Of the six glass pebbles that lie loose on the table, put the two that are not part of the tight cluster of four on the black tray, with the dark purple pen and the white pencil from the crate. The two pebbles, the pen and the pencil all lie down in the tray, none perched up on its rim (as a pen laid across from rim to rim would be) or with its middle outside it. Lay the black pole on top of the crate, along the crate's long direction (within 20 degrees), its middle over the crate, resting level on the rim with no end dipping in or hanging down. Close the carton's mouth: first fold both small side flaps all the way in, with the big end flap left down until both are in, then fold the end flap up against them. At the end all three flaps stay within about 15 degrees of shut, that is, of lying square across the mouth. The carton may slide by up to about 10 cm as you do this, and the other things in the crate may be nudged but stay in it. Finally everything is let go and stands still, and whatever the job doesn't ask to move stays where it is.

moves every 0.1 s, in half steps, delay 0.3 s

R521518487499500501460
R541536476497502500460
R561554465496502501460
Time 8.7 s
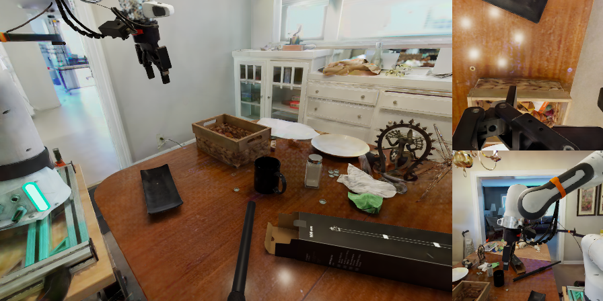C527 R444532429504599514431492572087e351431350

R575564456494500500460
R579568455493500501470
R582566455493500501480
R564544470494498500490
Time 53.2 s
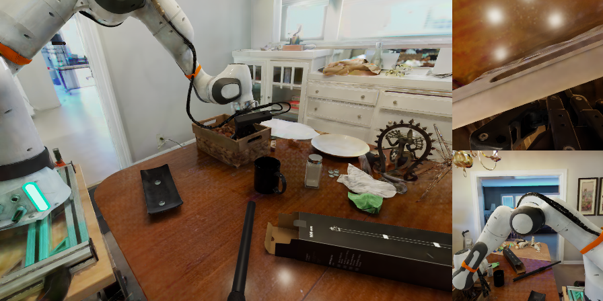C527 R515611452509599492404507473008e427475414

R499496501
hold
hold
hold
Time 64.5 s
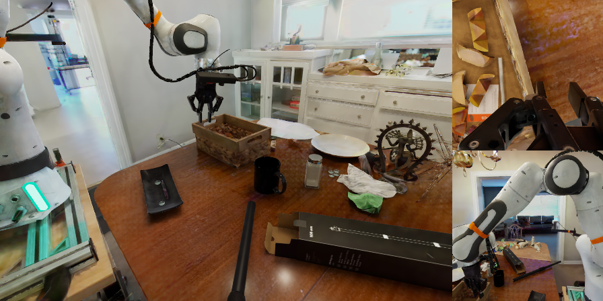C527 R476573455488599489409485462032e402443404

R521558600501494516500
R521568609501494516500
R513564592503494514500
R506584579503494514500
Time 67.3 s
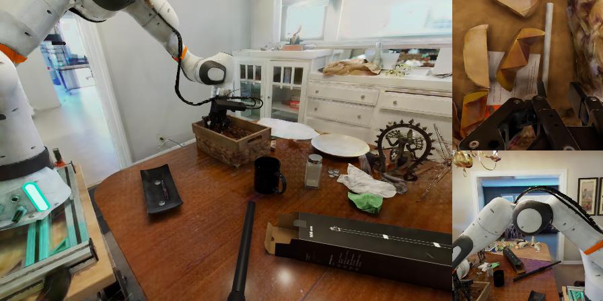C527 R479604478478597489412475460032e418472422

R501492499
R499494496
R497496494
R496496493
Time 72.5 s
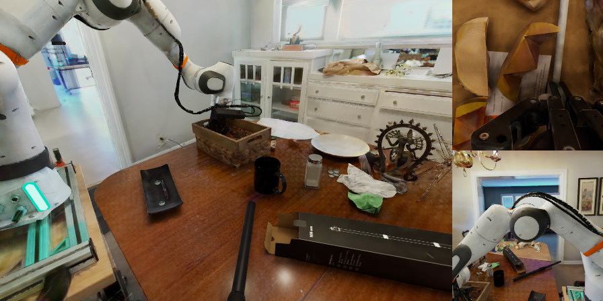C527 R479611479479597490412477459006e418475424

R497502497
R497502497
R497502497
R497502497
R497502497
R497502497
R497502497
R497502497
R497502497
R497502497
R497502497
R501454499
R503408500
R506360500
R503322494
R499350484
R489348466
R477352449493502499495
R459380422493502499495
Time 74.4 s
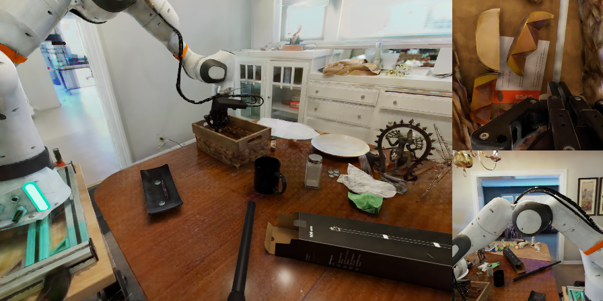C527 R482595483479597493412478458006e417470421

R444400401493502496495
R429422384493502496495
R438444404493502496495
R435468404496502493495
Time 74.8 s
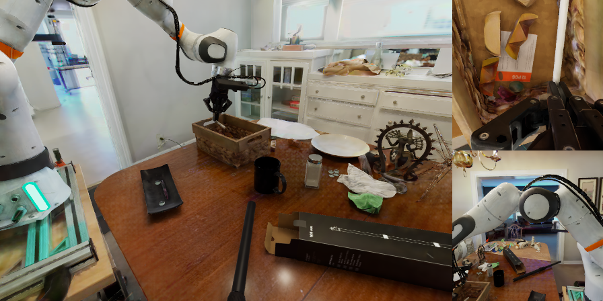C527 R482580479479598494412479458006e413460416

R435484401497500492495
R429496392499500490495
R436492405499500493495
R435492404499498493495
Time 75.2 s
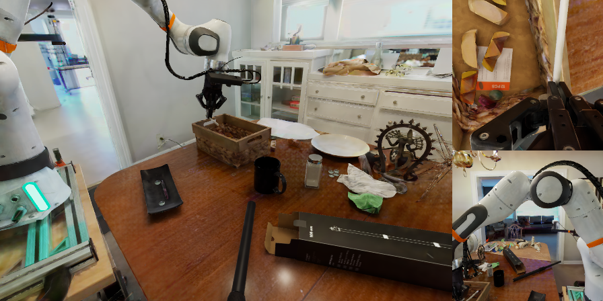C527 R475576469481598493411480459006e407450410

R434490402500498492495
R431494397500498492495
R439490411501498493495
R435492409501496493495
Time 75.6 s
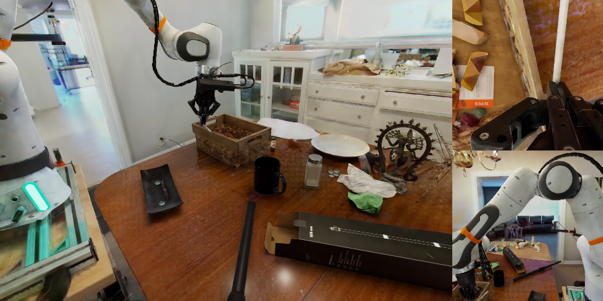C527 R469579458484598493410482460006e403444404

R435492407501496493495
R428496400501496493495
R438492415503498494495
R435494415503498494495
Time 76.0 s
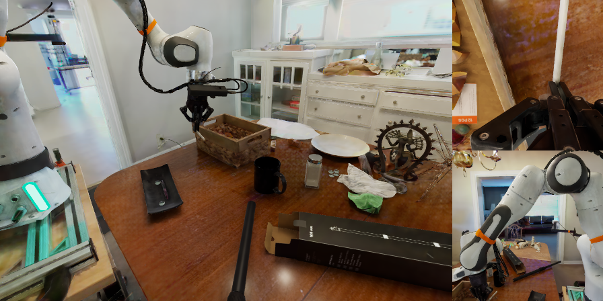C527 R464582448486599494409485460006e400440399

R432494412504496493495
R429498404503496492495
R436494419503496494495
R434496416503496494495
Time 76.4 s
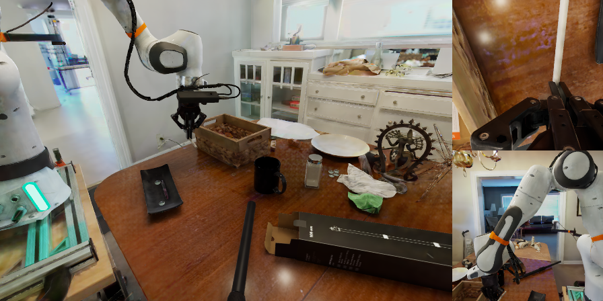C527 R458585438489599495409488461006e396436394

R434496416506498494495
R429500407504498493495
R438496421504498496495
R435498421504496496495
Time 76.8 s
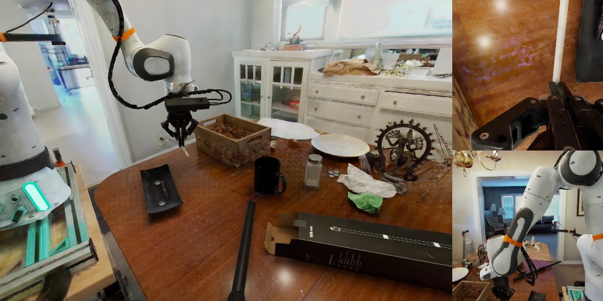C527 R452588428492600496409491461006e394434389

R434502422506496494495
R429508415506496494495
R438504429507496496495
R438514432507496496495
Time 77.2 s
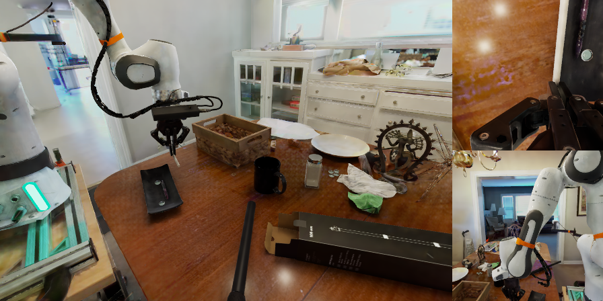C527 R446590417495600496408494461006e392432385

R439524436507498496495
R438534435506498497495
R445532445
R458540458
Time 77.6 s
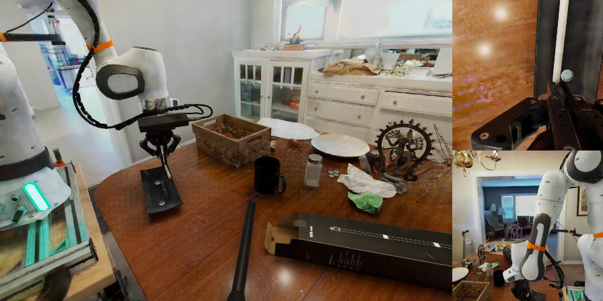C527 R440594407498600498408498461006e392432384

R472542469500496497495
R479542476
R486540480
R493536484
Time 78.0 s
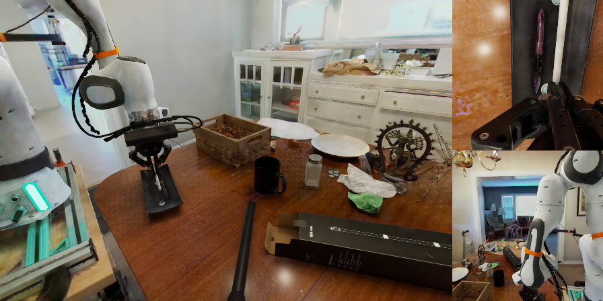C527 R434600401500600500408500461006e396434387

R497530486
R499524487
R497520489
R496516487
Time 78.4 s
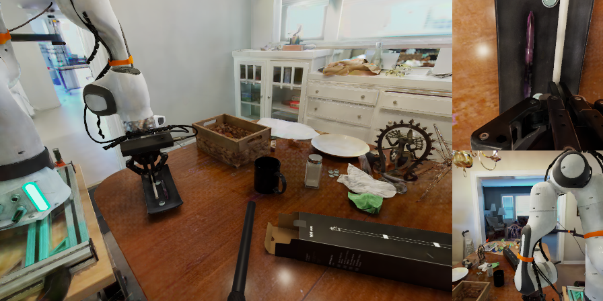C527 R432606400500600500408500460006e405439389

R496516487
R497510486
R499504487
R500500489
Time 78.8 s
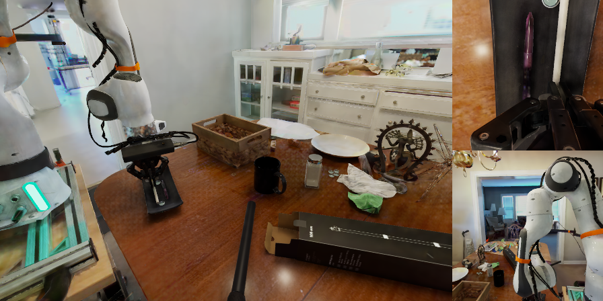C527 R432609399500600500408500461006e412442387

R499496490
R499494490
R499494490
R499494490
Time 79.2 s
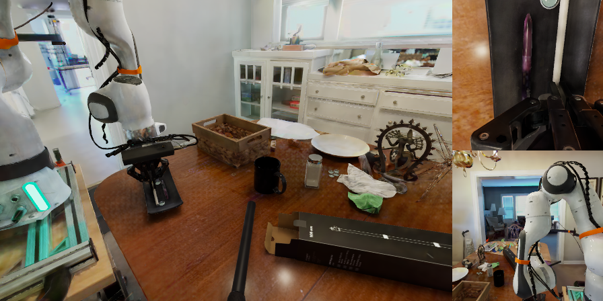C527 R432610399500600500408500461006e416444385

R499494490
R497494492
R497494492
R499494493
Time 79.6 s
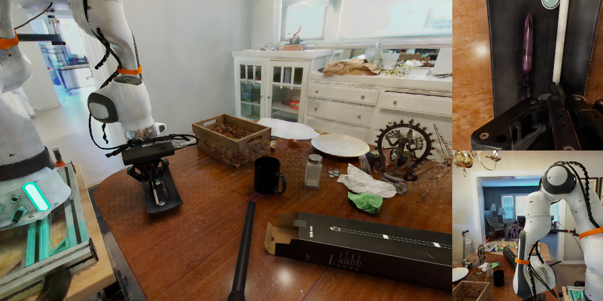C527 R432610399499600500408500460006e416444385

R499494496
R500496497
R500496500
R501496501
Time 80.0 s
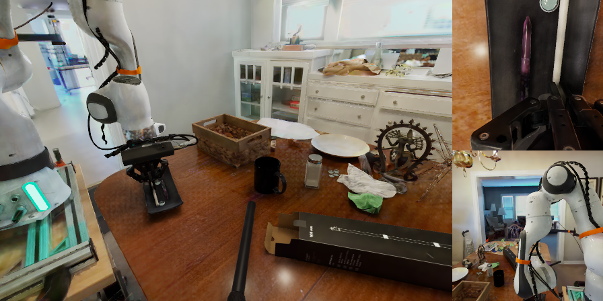C527 R431610398500600500409500459006e415444385

hold
hold
hold
hold
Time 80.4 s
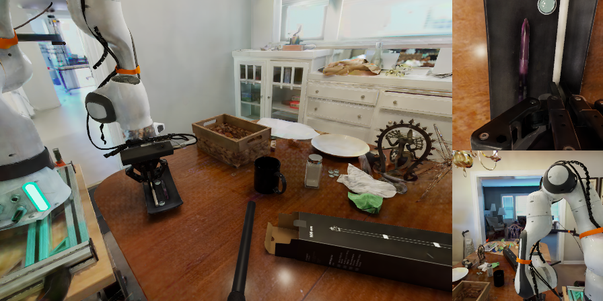C527 R432609398500600500409500459006e415443385

hold
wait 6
R507458490501504501540
R518416476500506500540
R535408456501508499540e339416477
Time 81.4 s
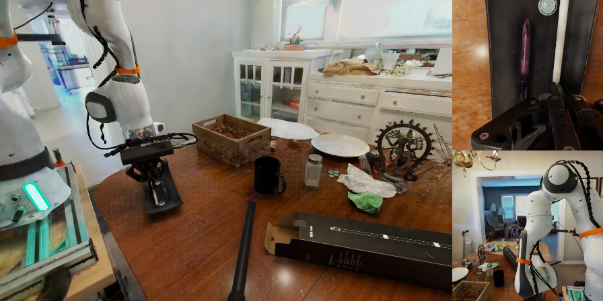C527 R432609398500600500409500459006e413442386

R544408445501512496540e359424449
R542418432503516497537e393440426
R527442442504514499528
R530464436504514499518
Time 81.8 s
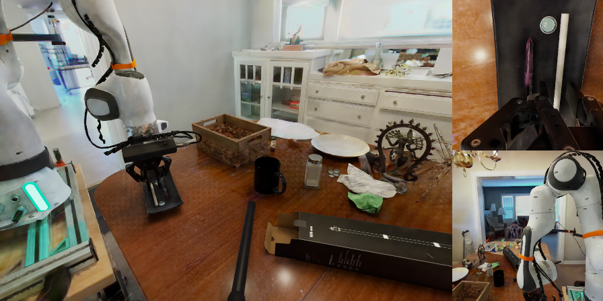C527 R437603392500600498408499462036e404437385

R537480438503514500509
R551490429500514500500
R548494441500510500500
R557494435500512500500
